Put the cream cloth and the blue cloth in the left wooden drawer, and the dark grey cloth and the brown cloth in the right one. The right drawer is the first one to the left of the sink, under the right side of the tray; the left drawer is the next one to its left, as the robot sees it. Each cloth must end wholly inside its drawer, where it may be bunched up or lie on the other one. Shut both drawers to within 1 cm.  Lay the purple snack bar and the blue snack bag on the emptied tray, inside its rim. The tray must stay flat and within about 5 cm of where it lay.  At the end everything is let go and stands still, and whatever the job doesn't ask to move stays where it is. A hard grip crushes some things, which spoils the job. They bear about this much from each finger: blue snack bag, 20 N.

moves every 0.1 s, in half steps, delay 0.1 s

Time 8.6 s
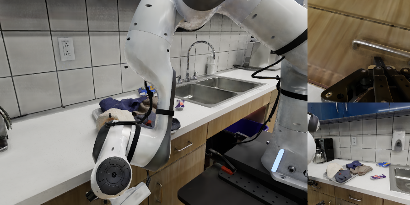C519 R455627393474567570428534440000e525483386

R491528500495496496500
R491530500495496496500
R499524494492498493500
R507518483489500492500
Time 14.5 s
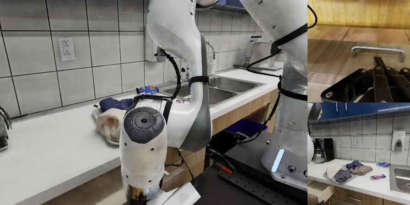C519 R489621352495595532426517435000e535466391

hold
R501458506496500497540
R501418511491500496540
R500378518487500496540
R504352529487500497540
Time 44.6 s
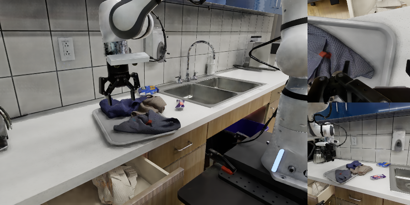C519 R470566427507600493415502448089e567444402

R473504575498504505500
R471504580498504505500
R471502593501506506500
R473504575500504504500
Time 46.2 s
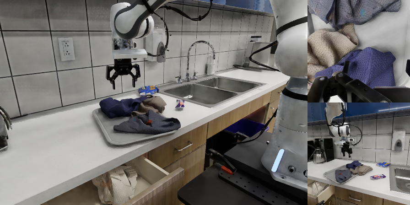C519 R467564472499600503408500462089e564452415

R473512570
R474514563502502504500
R476512558
R477512552
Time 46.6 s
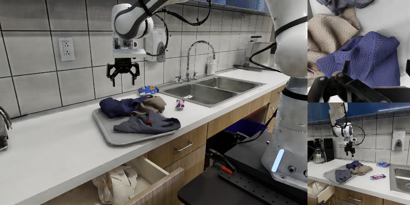C519 R465563483496600505406499465089e562455419

R479512547499500503500
R483512540
R484512535
R486512534498500501500
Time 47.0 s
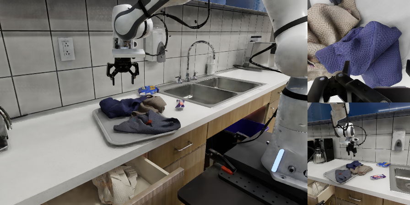C519 R464563488495600507406498466089e561458421

R488512533
R488514533
R489514526
R490514521
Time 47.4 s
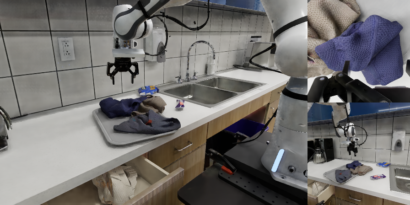C519 R463563491494600508406497467089e560459422

R492514515
R493512513
R495512512
R494510510
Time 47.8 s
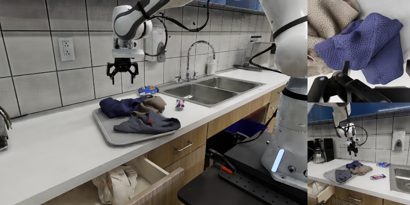C519 R463563492494600507406497467089e560460422

R495508507
R496502505
hold
R499496498
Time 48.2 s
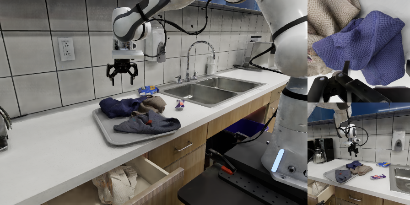C519 R462565493495600506406497466089e559462424

R500496496
R500498496
R500498496
R503498496
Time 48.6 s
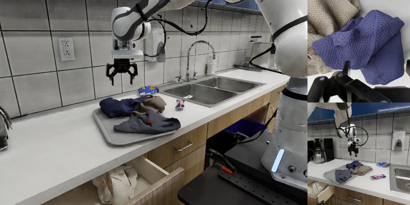C519 R462565493495600506406497466089e559462424

hold
hold
hold
hold
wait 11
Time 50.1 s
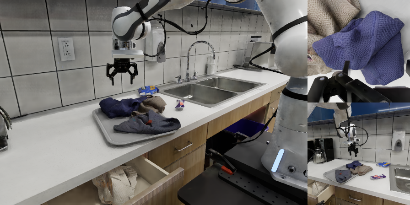C519 R462565493495600506406497466089e559462424

hold
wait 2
R494530501501504502500
R492560502501508502500
R488582506501510502500
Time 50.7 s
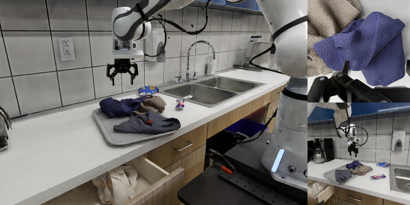C519 R463566493496600506406498467089e559462424

R483600511501510502500
R480610517504508503500
R476606519504506503500
R474600520505504502500
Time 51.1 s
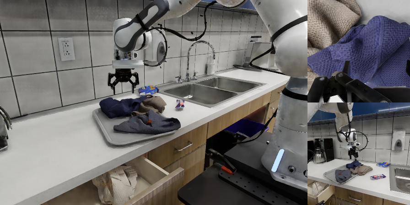C519 R463578492496600504404497471089e557466426

R474588520507502501500
R473566523507502501500
R473556523507500501500
R473548525508500503500
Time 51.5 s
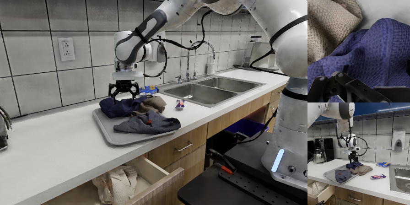C519 R463589492496600503404497472089e554471429

R474546524508500503500
R476540524508500503500
R477546521505500502500
R477550521505500502500
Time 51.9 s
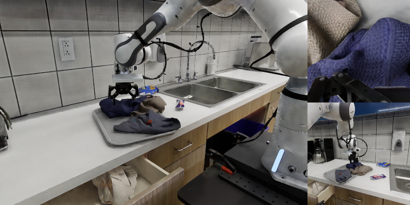C519 R463591492496600504404497472089e553473429

R477556521
R477560521
R479564520505500502500
R479564520505500502500
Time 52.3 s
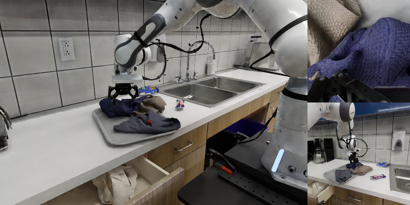C519 R462592493496600504404497473089e553474430

R479562520505500502500
R479560520505500502500
R478558518505498502500
R478558518505498502500
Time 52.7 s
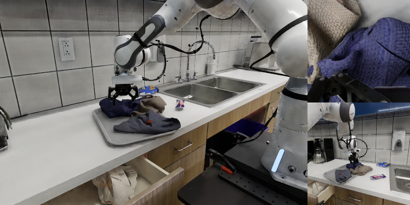C519 R462593493496600504404497473089e553474430

R478556518505498502500
R478556518506498504500
R478556518506498504500
R478556518506500504500
R483524515504500503500
R488494511503502501500
R493462508500504500500
R499434503499506498500
R502440499496520497500
R500454496496534497500
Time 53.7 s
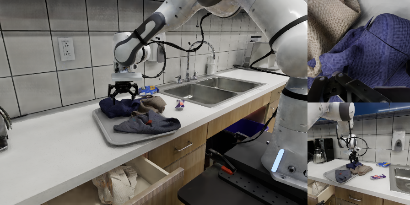C519 R462589494496600505403498475089e553473429

R498476492495544498500
R498494492494550496500
R496504493494552496500
R496504497495552496500
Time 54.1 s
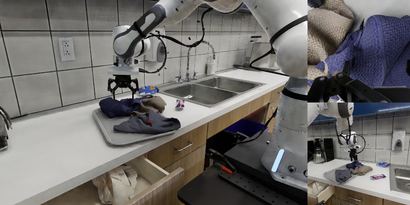C519 R463583493498600502400498496089e554470427

R495502498498552496500
R494500501498552496500
R493508499498548496500
R495516498498544496500
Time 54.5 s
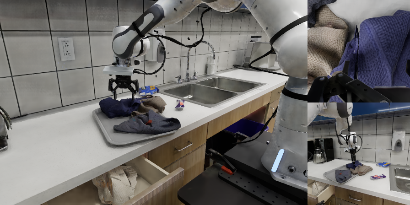C519 R464584492499600501402499522089e553470426

R494536501498530496500
R494550501499518498500
R492550502499508498500
R488554504
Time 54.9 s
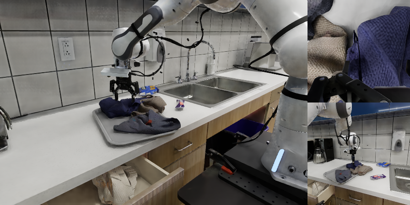C519 R465587491501600500407501536089e552471426

R483552506
R480548508
R479538511
R479534511
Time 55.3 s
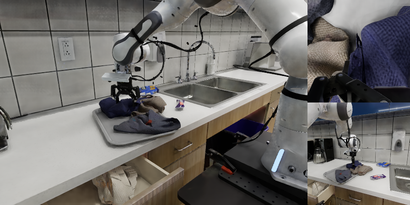C519 R466592490502600499407502536089e551473427

R479534511
R479540511
R479544511
R479548511
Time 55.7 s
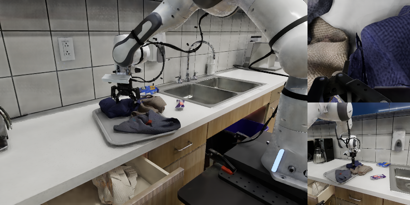C519 R466593490502600499407502536089e551474427

R480546510
R480542508
R480540508
R480538508
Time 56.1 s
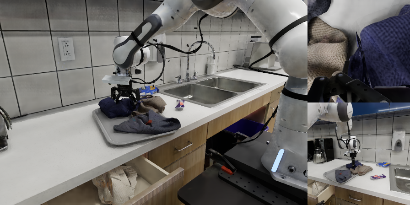C519 R466595491501600499407502537089e550474428

R480536510
R480536510
R480536510
R480536510
R480536510
R481534507
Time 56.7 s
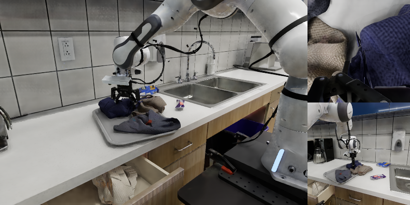C519 R466595491501600499407502537089e550475428

R482532509
R484532508
R484532508
R484532508
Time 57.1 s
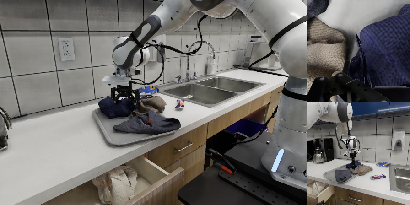C519 R466595491501600499407502537089e550475428

R484532508
R484532508
R484532508
R484532508
R484532508
R484530508
R484530508501502502460
R484530508501502502460
R486532507501502502460
R490538503500502500460
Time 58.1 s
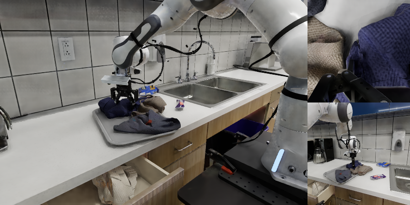C519 R464594491500600500407500537073e550475427

R498544501499500498460
R507550501499500498460
R507546501499500498460
R507546501499500498460
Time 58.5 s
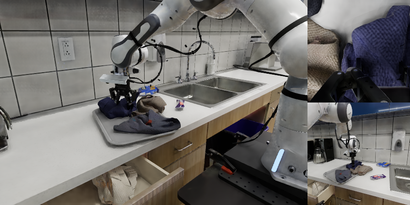C519 R463594491500600500407499537056e549475427

R507546501
R507546501
R507546501
R507546501
R507546501
R507546501
R507546501
R507546501
R507546501
R507546501
R507546501
R507546501
R505522502503500501490
R505496502507500505490
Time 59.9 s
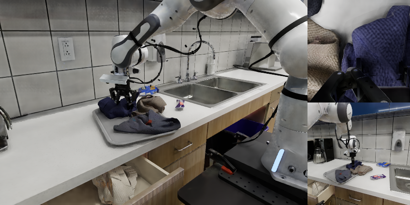C519 R463594491500600500407499537056e549475427

R505456502514500511490
R505418502519500515490
R507380501523500518490
R514352497525500519490
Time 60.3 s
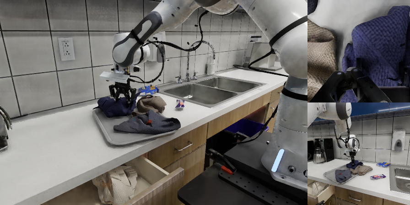C519 R461589493494600506407492537056e551470425

R520340492527500518490
R525340487527500518490
R532346479523500515490
R536352475520500512490
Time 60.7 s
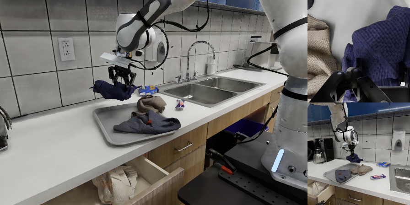C519 R460566493483597517409478535056e559457417

R545356466514500506490
R549358459508500503490
R540402464
R531444468
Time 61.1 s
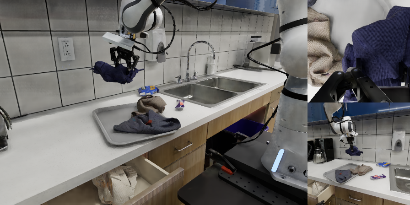C519 R463545491479595525410471534056e567446408

R521482476
R513502482
R509506486
R503500489
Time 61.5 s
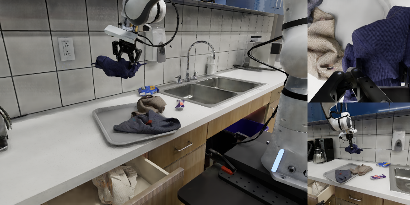C519 R466540489479595525410471534056e570443404

R503496492
R502494495
R503494496
R504496498
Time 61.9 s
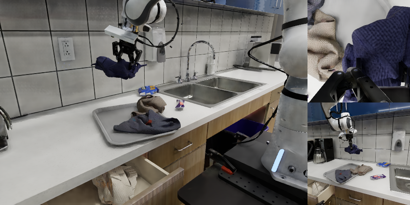C519 R466540488479595524410472534056e571443404

hold
hold
hold
hold
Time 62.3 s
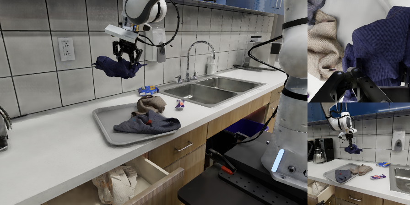C519 R467540488479595524410472534056e571443404

hold
hold
hold
hold
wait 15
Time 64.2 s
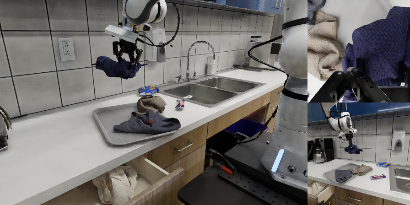C519 R467540487479595524410472534056e571443404

hold
hold
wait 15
R500502469499490498490
R500506439495480496490
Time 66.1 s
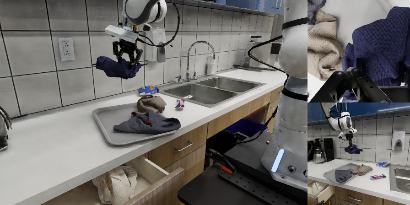C519 R467540488479595524410472534055e571443404

R502510411492472493490
R508510393491468491490
R516506386491466491490
R520504386493466490490
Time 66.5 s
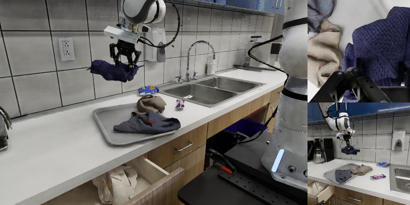C519 R465542478479596518406475522055e571442402

R525504386492466488490
R527504387492466488490
R526504388492466488490
R525506391492466488490
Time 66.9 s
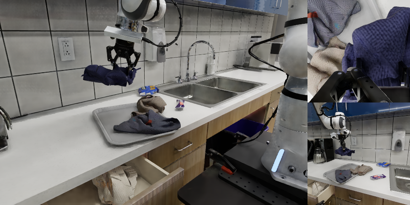C519 R465543464480597510403479508055e573440398

R525506391493466490490
R523506392493466490490
R526506392493466490490
R526506392492466488490
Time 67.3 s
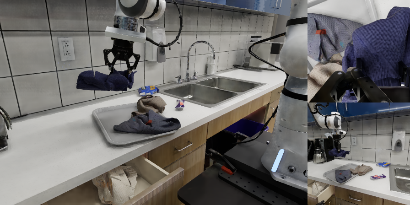C519 R466545447483599501402483489055e575438393

R525506395493466490490
R525506395493466490490
R525506395495466489490
R524506398495466489490
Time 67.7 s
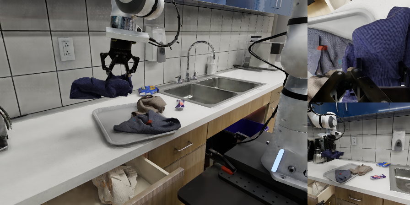C519 R466546434487599494404486475055e576437390

R524506398495466489490
R524506398493466490490
R526506401493466490490
R524506402493466490490
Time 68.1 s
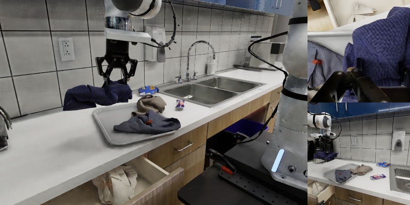C519 R467548416494599488411489456055e576437387

R524506402495466489490
R522506403495468489490
R522508403495468489490
R521510401493466490490
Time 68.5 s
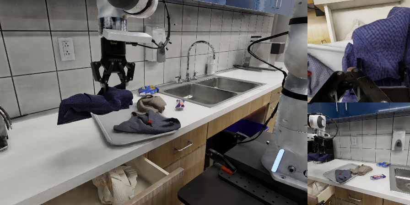C519 R468549403500599483418490443055e575437386

R519510405493466490490
R517514406492466488490
R514516405492466488490
R510516410490468489490
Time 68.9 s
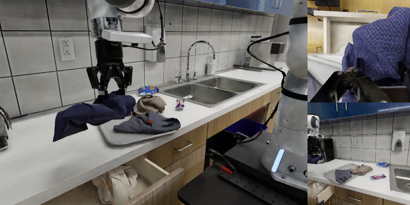C519 R471551387508598480431491429055e574437384

R507526413490464489490
R506534416489462488490
R504534433492468488490
R501550445488472490490
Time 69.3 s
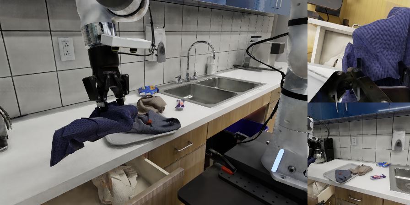C519 R472554372516596476444489418055e570438384

R502566456484474490490
R503578462481474489490
R499562476486482491490
R495568482486482494490
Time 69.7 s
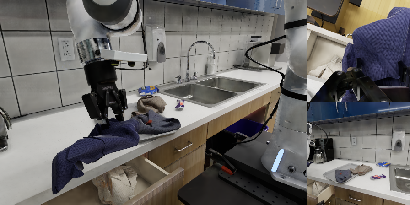C519 R474563365524592470454484413054e563442388

R493576486487482496460
R495588487485480497460
R493574490490484498460
R492580493487484497490
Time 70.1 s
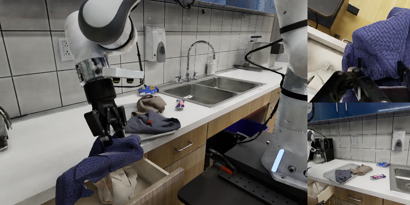C519 R475573361530588464461476411053e555448394

R493584495487484497490
R493594495485482497490e436568533
R490578498490486498490e447556525
R487584502493488499490
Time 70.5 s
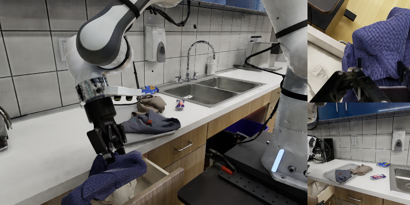C519 R476583359534585459467470411053e549454399

R484588504493488499490
R485568506498490501490
R479574515505494502490
R472578524512498505490
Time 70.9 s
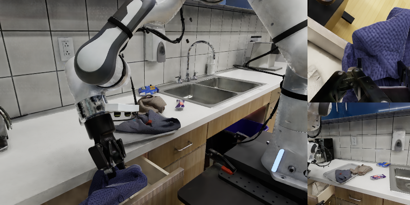C519 R476595359537581455471464411053e542463403

R468578530522504509490
R467578533529510512490
R471570531539516514490
R474562529546522515490
